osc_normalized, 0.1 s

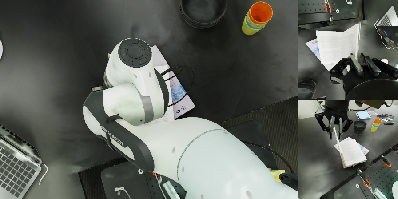R 393 201 226, 1 25 -97, 16 95 25, 37. Camera 179 144 1190, 18 -5 -98, -28 -96 0

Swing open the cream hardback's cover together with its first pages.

[0.012, 0.071, -0.041, -0.067, 0.019, 0.000, 0.18]
